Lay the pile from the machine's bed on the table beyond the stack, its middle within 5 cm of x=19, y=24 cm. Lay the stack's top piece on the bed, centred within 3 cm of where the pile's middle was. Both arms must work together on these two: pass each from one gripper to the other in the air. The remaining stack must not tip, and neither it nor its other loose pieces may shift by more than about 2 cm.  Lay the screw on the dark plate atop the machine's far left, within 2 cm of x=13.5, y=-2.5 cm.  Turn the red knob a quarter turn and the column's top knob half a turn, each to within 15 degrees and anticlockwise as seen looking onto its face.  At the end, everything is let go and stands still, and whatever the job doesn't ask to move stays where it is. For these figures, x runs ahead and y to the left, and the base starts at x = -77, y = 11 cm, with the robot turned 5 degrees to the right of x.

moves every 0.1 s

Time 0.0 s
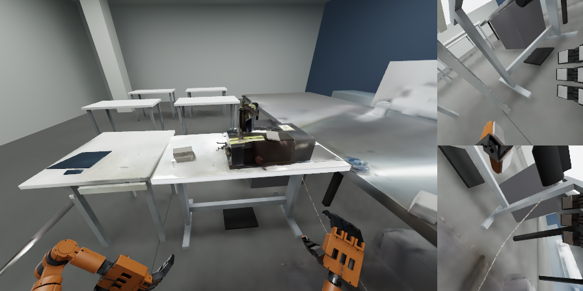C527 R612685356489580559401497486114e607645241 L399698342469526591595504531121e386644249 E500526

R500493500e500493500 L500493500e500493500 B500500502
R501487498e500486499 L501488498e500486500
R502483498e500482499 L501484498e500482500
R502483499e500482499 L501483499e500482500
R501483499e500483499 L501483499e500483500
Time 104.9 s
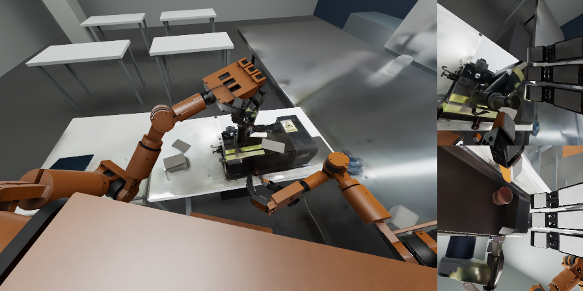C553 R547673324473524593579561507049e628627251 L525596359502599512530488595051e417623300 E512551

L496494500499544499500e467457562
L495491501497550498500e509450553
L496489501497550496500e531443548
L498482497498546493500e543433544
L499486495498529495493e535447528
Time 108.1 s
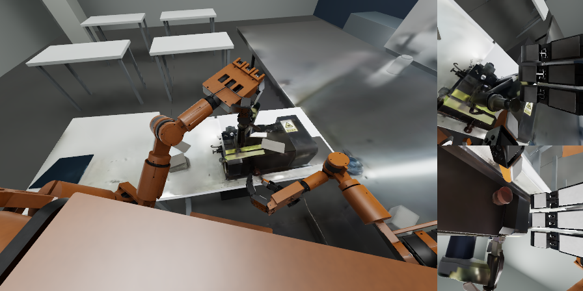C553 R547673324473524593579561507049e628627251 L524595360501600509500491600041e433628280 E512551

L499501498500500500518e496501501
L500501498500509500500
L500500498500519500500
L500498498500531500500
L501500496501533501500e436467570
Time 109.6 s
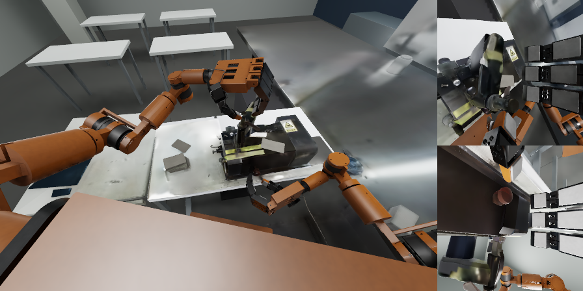C553 R547673324473524593579561507049e628627251 L525594359510599503589490545044e425592326 E512551

hold
L501500500500500500481
L502500500500500500481
L501500500500500500491
L500499500500500500488
L500500500500499500500
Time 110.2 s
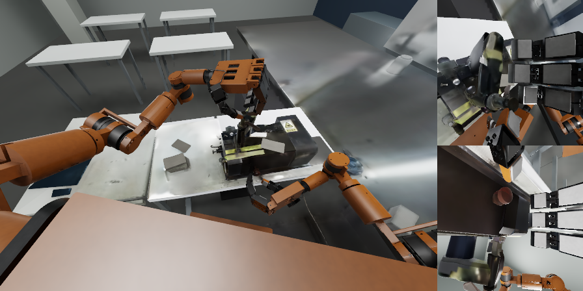C553 R547673324473524593579561507049e628627251 L525595358509600503589490545013e424593326 E512551

L501500500500497500500
L500500501500493500500
L500501501500489500500
L500502502500485500500
L499502502500482500500
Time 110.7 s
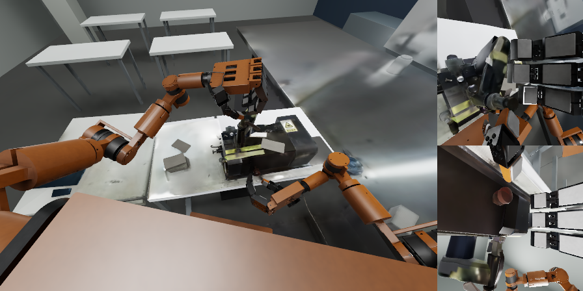C553 R547673324473524593579561507049e628627251 L525595358508600504579491560012e418603321 E512551

L499502502500481500500
L499503502500481500500e485528479
L499503502501481500500e488524480
L499501503501482500500
L499502502500484500500
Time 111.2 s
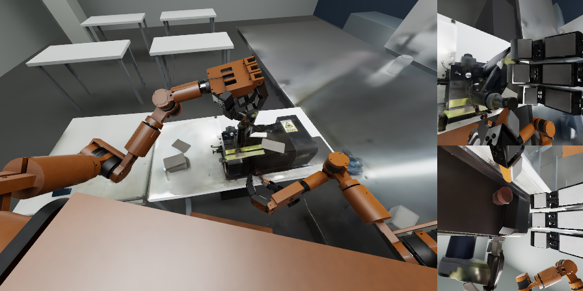C553 R547673324473524593579561507049e628627251 L525594359507600506555491583012e409615312 E512551

L498501502501485500500
L498501502501489500500
L499501502501493500500
L500499500501496500521
L500498500501499500521
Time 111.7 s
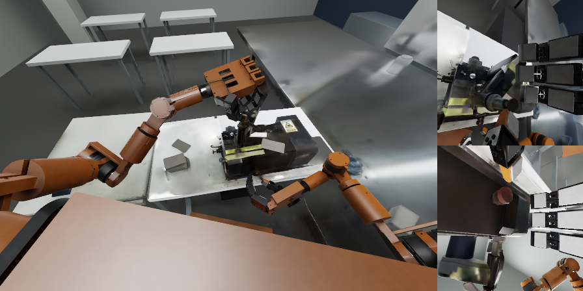C553 R547673324473524593579561507049e628627251 L525595360505599509542490590028e406618309 E512551

L499498498500500500524
L499500497500500500519
L499500498500506500500
L499499497499512499500
L500497495498519499500
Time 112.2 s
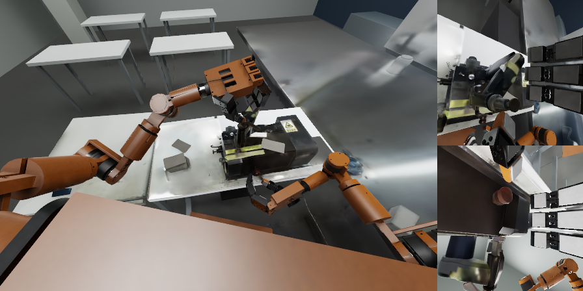C553 R547673324473524593579561507049e628627251 L524595359506599509553490584051e407615312 E512551

L501497495499524499500
L500498496499525499500
L500496496499526499500
L501496497499523500500
L501495497499520500500
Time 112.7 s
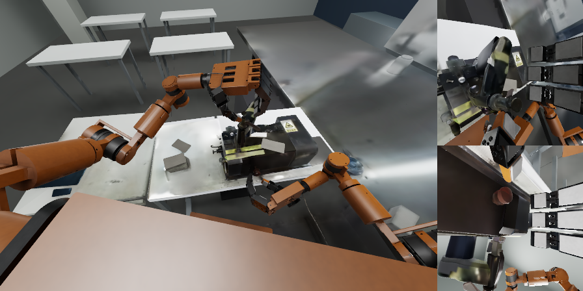C553 R547673324473524593579561507049e628627251 L524596359508600505582490557051e418602322 E512551

L501496498500514499493
L501497498500508499493
L501498498500504500500
hold
hold
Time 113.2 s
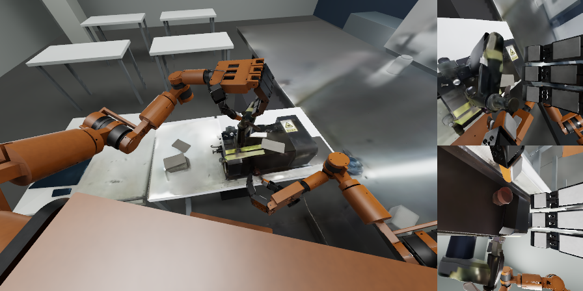C553 R547673324473524593579561507049e628627251 L525595358510599504589490544043e425592326 E512551

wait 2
L501500500500500500481
L501500501500499500481
L501499500500500500492
L501499500500500500489
hold
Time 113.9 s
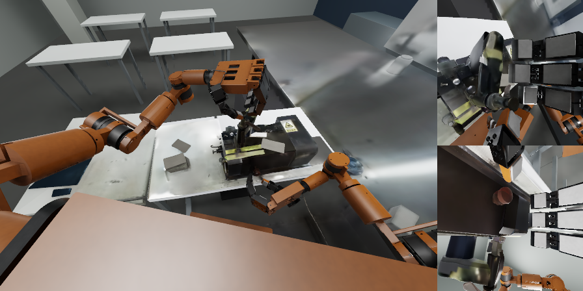C553 R547673324473524593579561507049e628627251 L525595358509600503589490544013e425592326 E512551

L500500501500498500500
L500501501500495500500
L500501501500493500500
L500501501500491500500
L500501501500489500500
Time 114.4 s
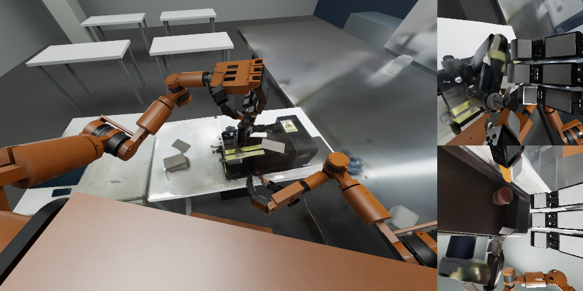C553 R547673324473524593579561507049e628627251 L525595358509600504584491554013e420599323 E512551

L500501502500488500500
L500501502500488500500
L500501501500489500500e492521486
L499501501500489500500e493519486
L499502501500490500500
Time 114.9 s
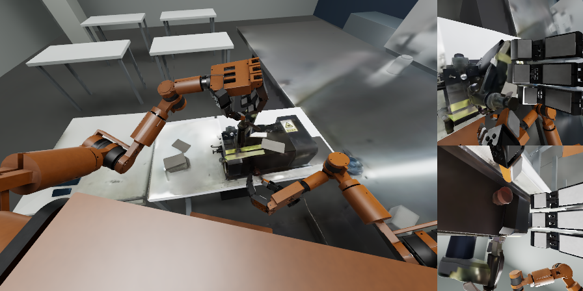C553 R547673324473524593579561507049e628627251 L525595358508600505572491569013e415609317 E512551

L499501501501491500500
L500500501501493500500
L500500501500495500500
L500498500500498499521
L500498500500499499521
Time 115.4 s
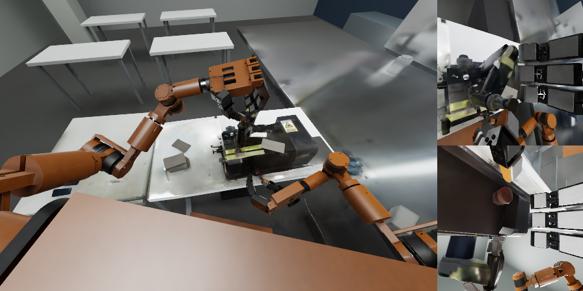C553 R547673324473524593579561507049e628627251 L525595359507599507565490575032e412612315 E512551

L499499498500500500523
L498500498500500500518
L499494498
L499488499500501499500
L500484499500504500500
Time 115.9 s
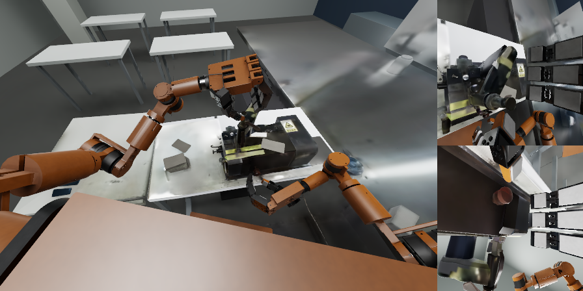C553 R547673324473524593579561507049e628627251 L525592359507599507566490574051e412611316 E512551

L500481499500506500500
L500488499500504499500
L500496499
hold
hold
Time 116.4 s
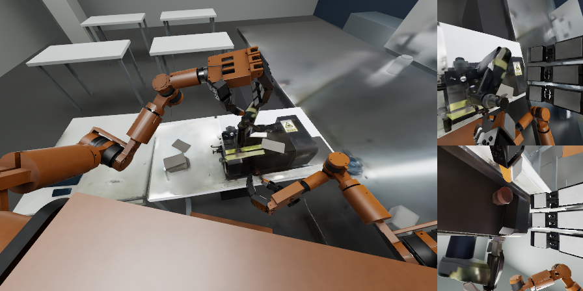C553 R547673324473524593579561507049e628627251 L525587359509599506570490571051e413607319 E512551

hold
hold
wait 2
R500499498 L494492499500502500500
R501498495 L488485498500504500500
R501497490 L477484496500512500500
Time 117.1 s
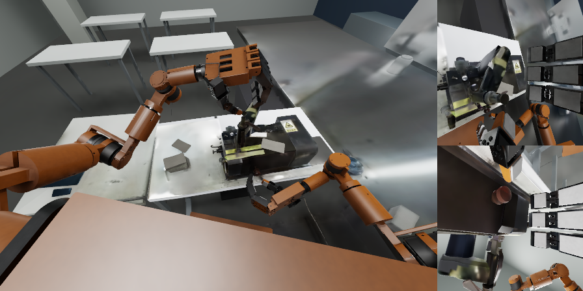C553 R547672322473524593579561508049e629627249 L521585357509599506574490566051e412605321 E512551

R502496486 L467485495501518500500
R503496485 L473490495500515500500
R503497486 L484494497500509500500
R502498490 L493498499500504500500
R501498494 L498499500
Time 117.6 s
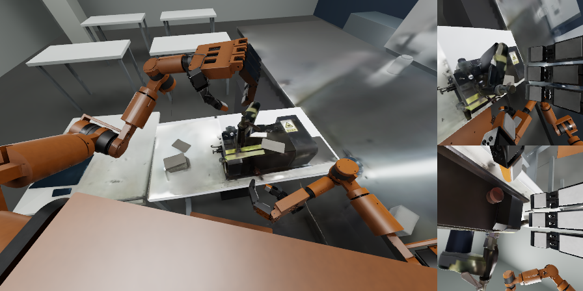C553 R548670316473524593579561508049e632628243 L511581356510599504585490552051e412598326 E512551

R501499497
hold
hold
hold
hold
